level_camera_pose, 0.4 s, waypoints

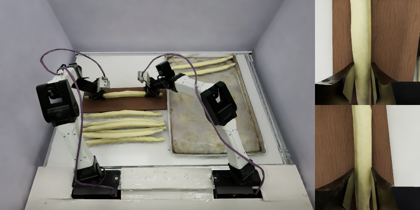R -60 818 544, -82 57 8, 2 -11 99, 27. L -285 820 530, 67 72 17, 12 12 -99, 27. Camera 859, 1 87 50, 100 -1 0
R485704386418557508502489599027 L429705383567572517512512401027

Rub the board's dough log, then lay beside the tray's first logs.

R485703372420560503502498600012 L429704369568573509513500401012
